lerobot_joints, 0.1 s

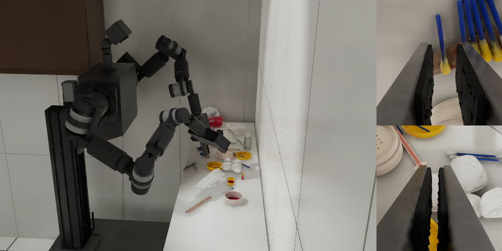R joints 157 -72 26 100 50 -67 -155, 500 -108 86, 50 55 -67, 74 -67 0, 3. L joints -43 114 -158 76 53 61 102, 420 9 23, 24 -10 -97, 17 98 -6, 11. Camera 526 -1776 800, -10 93 -34, 99 10 0
{"right_j1.pos": 156.7, "right_j2.pos": -72.1, "right_j3.pos": 26.0, "right_j4.pos": 99.6, "right_j5.pos": 50.3, "right_j6.pos": -66.5, "right_j7.pos": -154.6, "right_grip.pos": 3, "left_j1.pos": -42.9, "left_j2.pos": 114.3, "left_j3.pos": -157.5, "left_j4.pos": 76.4, "left_j5.pos": 52.7, "left_j6.pos": 60.8, "left_j7.pos": 101.7, "left_grip.pos": 13}

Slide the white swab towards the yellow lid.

{"right_j1.pos": 156.7, "right_j2.pos": -72.1, "right_j3.pos": 26.0, "right_j4.pos": 99.6, "right_j5.pos": 50.3, "right_j6.pos": -66.5, "right_j7.pos": -154.6, "right_grip.pos": 2, "left_j1.pos": -45.5, "left_j2.pos": 112.2, "left_j3.pos": -159.5, "left_j4.pos": 75.5, "left_j5.pos": 50.4, "left_j6.pos": 64.1, "left_j7.pos": 104.0, "left_grip.pos": 35}
